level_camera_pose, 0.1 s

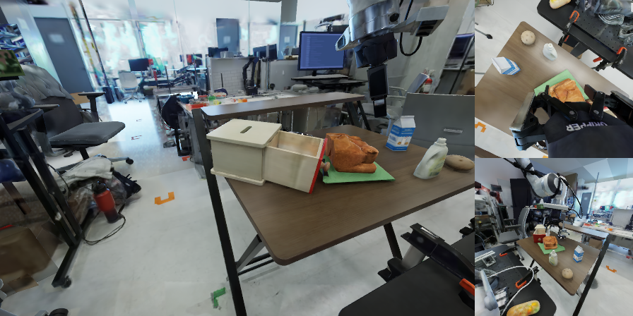R 331 124 444, 21 94 -25, -58 -9 -81, 87. Camera 268, -2 45 89, 100 4 0
R583531361521594475442491419087

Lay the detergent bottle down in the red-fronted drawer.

R590532362526588460428490431087
